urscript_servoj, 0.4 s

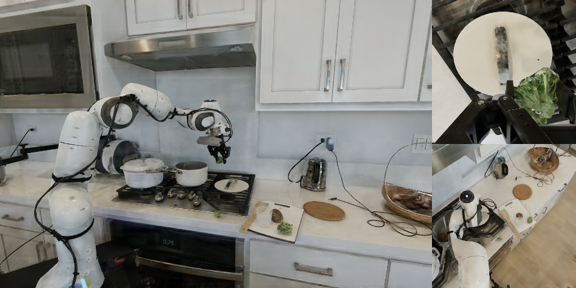R joints 7 14 2 -96 4 126 -17, 695 121 213, 26 11 -96, -38 92 0, 44. Camera 54 -817 515, 54 83 -18, 84 -55 -1
servoj([0.1206, 0.2446, 0.0363, -1.6672, 0.0641, 2.1970, -0.2915])
rq_move(125)

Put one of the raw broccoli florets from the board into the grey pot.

servoj([0.1646, 0.1775, 0.0829, -1.7426, 0.0617, 2.1989, -0.3150])
rq_move(242)
